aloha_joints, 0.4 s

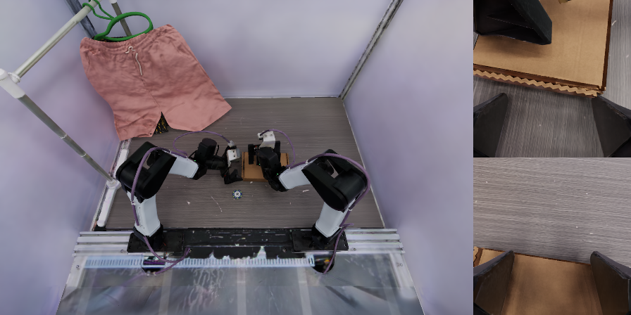R joints 38 104 35 43 31 11, 374 -112 51, 93 8 -37, 10 -99 3, 78. L joints -32 112 45 31 43 27, 299 -11 26, 13 -90 -42, -99 -14 0, 89. Camera -116 -7 855, 49 1 -87, -1 -100 -1
[-0.567, 1.953, 0.791, 0.538, 0.759, 0.466, 0.98, 0.663, 1.807, 0.605, 0.755, 0.534, 0.199, 0.86]

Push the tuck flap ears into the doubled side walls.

[-0.567, 1.953, 0.791, 0.538, 0.759, 0.466, 0.97, 0.665, 1.808, 0.607, 0.770, 0.559, 0.209, 0.86]
